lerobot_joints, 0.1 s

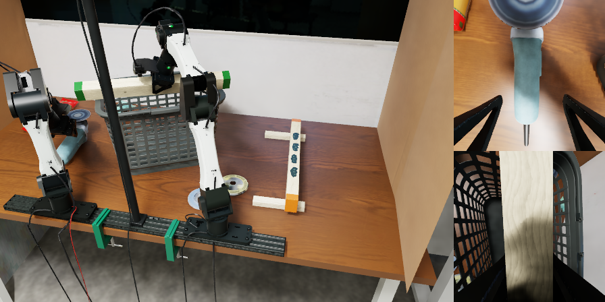R joints 33 116 136 -82 -17 -79, 358 42 308, 22 49 -84, 85 33 42, 39. L joints 33 85 52 -34 14 25, 300 402 106, 47 3 -88, 10 -99 2, 85. Camera -777 -413 853, 81 14 -56, 18 -98 1
{"right_j1.pos": 32.9, "right_j2.pos": 116.2, "right_j3.pos": 136.1, "right_j4.pos": -81.6, "right_j5.pos": -17.2, "right_j6.pos": -78.8, "right_grip.pos": 39, "left_j1.pos": 32.7, "left_j2.pos": 85.1, "left_j3.pos": 52.3, "left_j4.pos": -33.8, "left_j5.pos": 13.9, "left_j6.pos": 24.9, "left_grip.pos": 86}

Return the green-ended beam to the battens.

{"right_j1.pos": 33.0, "right_j2.pos": 117.2, "right_j3.pos": 138.7, "right_j4.pos": -83.2, "right_j5.pos": -17.0, "right_j6.pos": -79.4, "right_grip.pos": 0, "left_j1.pos": 32.7, "left_j2.pos": 85.1, "left_j3.pos": 52.3, "left_j4.pos": -33.8, "left_j5.pos": 13.9, "left_j6.pos": 24.9, "left_grip.pos": 87}
